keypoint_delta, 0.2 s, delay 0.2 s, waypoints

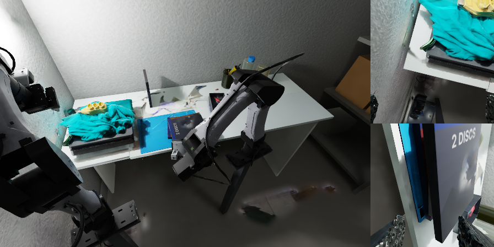R 36 588 465, -13 58 80, -4 -81 58, 47. L -434 355 392, -23 88 42, 88 1 48, 94. Camera 669, 0 72 70, 100 0 0

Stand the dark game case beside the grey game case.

R502522508490489512479474505 L500500500
